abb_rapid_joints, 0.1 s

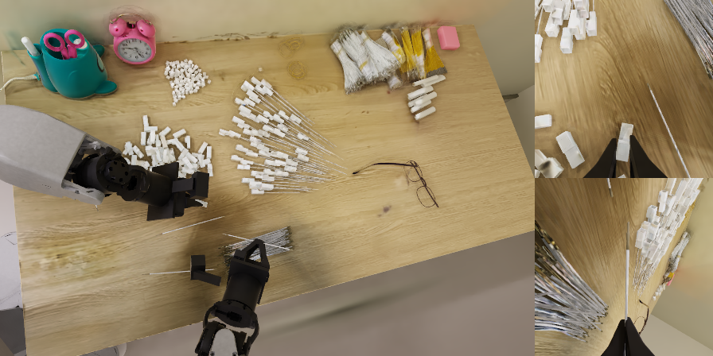R joints -24 -60 63 101 45 -16 8, 572 -225 58, 79 35 -50, 34 43 84, 1. L joints 28 29 -66 -94 49 34 -16, 541 -80 20, 52 -50 -69, -68 -73 1, 10. Camera 407 -173 776, 35 5 -94, 72 -65 24
T_ROB_R: MoveAbsJ [-23.6,-59.6,63.0,101.4,45.4,-15.6,7.8], vmax, fine, tool0;
T_ROB_R: g_MoveTo 0.5;
T_ROB_L: MoveAbsJ [27.9,29.0,-65.5,-94.0,49.1,34.0,-16.4], vmax, fine, tool0;
T_ROB_L: g_MoveTo 9.7;

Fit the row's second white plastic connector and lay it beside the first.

T_ROB_R: g_MoveTo 0.0;
T_ROB_L: MoveAbsJ [29.3,30.7,-68.4,-94.3,45.4,29.0,-10.1], vmax, fine, tool0;
T_ROB_L: g_MoveTo 0.0;
